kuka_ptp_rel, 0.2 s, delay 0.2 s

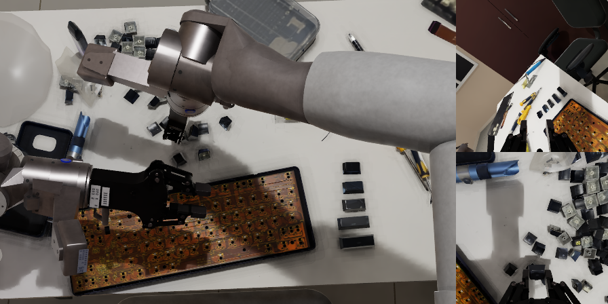R joints 93 2 -121 -72 97 55 5, 426 47 47, 4 11 -99, 92 -38 0, 21. L joints -82 54 127 -100 -4 -51 7, 285 18 165, -13 -98 -14, -68 20 -71, 26. Camera 100 -12 1084, 26 -1 -97, -4 -100 0

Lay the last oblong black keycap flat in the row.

R: PTP_REL {A1 4.26, A2 2.38, A3 -5.60, A4 -3.50, A5 -11.35, A6 -11.15, A7 10.90}
R: GRIP(11.2)
L: PTP_REL {A1 0.81, A2 3.43, A3 -1.37, A4 1.07, A5 0.23, A6 -3.56, A7 -2.12}
